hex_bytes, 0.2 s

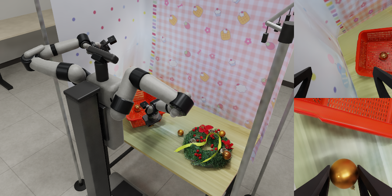R 16 971 1148, -17 88 44, 83 -11 55, 38. L -221 639 1414, 50 60 62, 46 43 -78, 89. Camera 1085, 0 56 83, 100 0 0

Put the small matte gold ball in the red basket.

80C8007F9800800800A0A800800800800800800022
